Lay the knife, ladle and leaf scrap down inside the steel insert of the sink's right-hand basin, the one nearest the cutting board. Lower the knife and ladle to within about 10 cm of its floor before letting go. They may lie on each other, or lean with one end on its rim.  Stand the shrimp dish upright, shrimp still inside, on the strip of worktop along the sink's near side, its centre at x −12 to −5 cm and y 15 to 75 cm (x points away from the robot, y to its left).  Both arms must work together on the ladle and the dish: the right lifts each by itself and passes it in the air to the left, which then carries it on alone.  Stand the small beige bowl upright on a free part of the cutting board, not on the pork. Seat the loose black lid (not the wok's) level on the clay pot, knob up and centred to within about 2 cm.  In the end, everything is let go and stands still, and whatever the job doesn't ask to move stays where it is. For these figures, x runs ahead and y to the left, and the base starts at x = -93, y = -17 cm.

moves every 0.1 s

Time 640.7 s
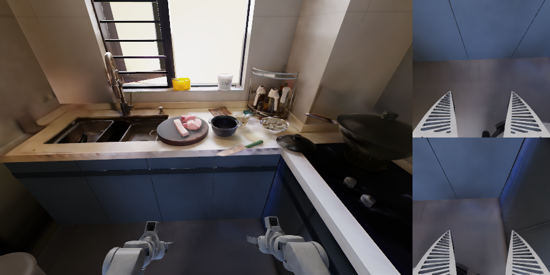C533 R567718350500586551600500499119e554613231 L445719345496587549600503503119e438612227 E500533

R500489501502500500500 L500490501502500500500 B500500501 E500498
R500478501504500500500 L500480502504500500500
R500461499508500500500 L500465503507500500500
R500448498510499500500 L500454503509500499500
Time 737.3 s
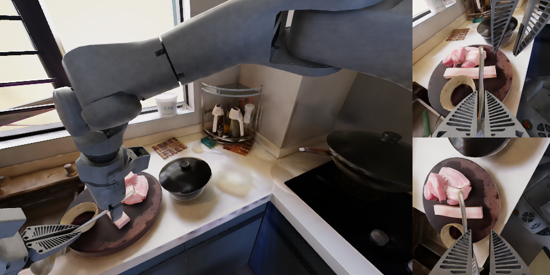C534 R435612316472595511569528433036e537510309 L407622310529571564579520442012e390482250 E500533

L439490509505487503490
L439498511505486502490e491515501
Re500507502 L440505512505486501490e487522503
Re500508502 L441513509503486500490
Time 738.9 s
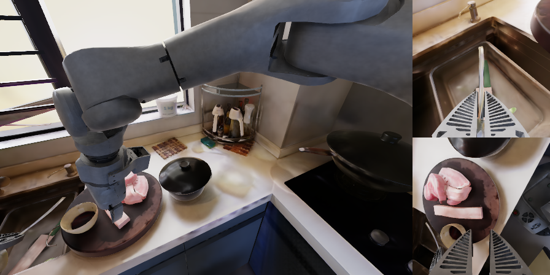C534 R435612316472595511569528433036e537514310 L337658324496578563598516487012e379519255 E500533

L502534497
L501526498
L501522498
L502513499500500500526
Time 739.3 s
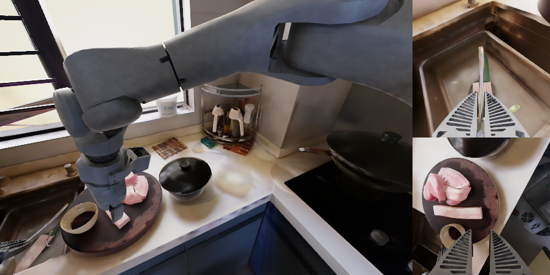C534 R435612316472595511569528433036e537514310 L337668323496578562598516487015e379528254 E500533

L502505499500500499526
L500500500500500500520
hold
hold
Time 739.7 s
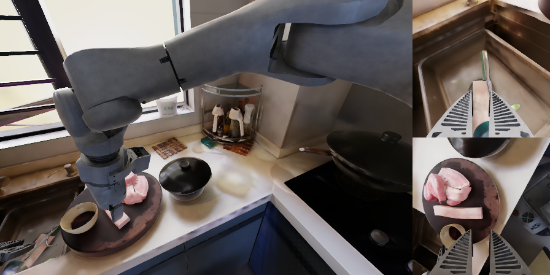C534 R435612316472595511569528433036e537514310 L337668323496578562598516487036e379529254 E500533

hold
hold
hold
hold
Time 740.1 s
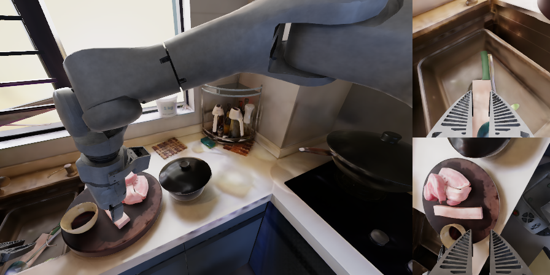C534 R435612316472595511569528433036e537514310 L337669323496578562598516487036e379529254 E500533

L500493495
L501487490
L500475482e500477512
L500466477e501471514
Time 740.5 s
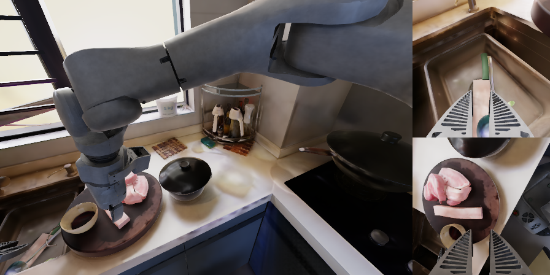C534 R435612316472595511569528433036e537514310 L338662318496578563598515488036e379522256 E500533

Re500506501 L501465468
Re500507501 L501462470
R501502498 L500467482
L500475491
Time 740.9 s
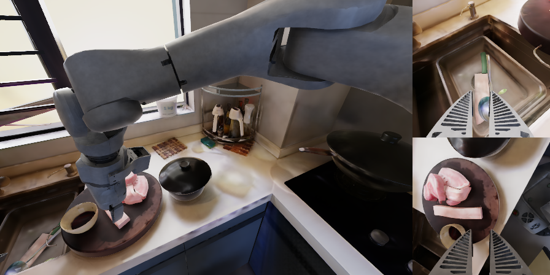C534 R435612316472595511569528433036e537516311 L338650307495579562598516487036e380512258 E500533

L500486496
L500494500
L500498501
hold
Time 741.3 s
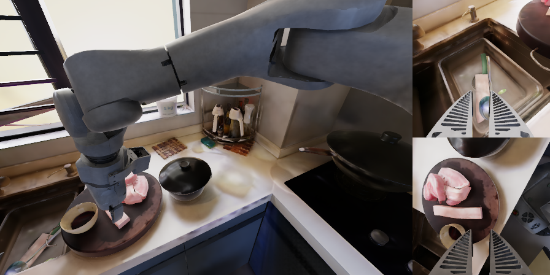C534 R435612316472595511569528433036e537516311 L338647306496578562598516487036e380510258 E500533

hold
hold
hold
hold
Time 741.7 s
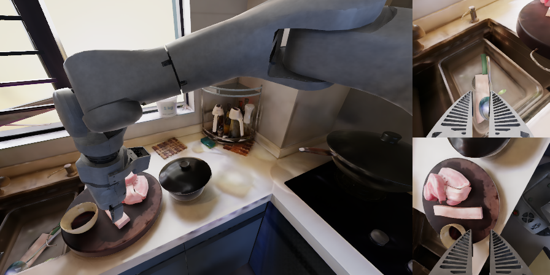C534 R435612316472595511569528433036e537516311 L338647306496578562598516487036e380510258 E500533

hold
hold
hold
hold
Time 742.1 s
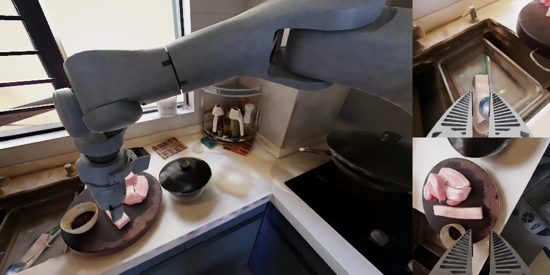C534 R435612316472595511569528433036e537516311 L338647306496578562598516487036e380510258 E500533

hold
hold
hold
hold
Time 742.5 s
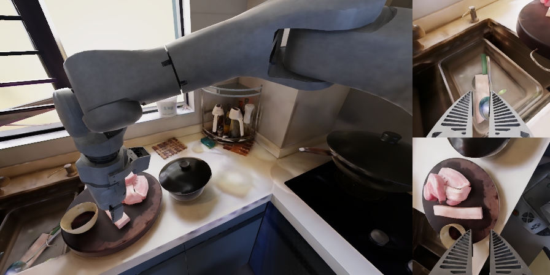C534 R435612316472595511569528433036e537516311 L338647306496578562598516487036e380510258 E500533

done
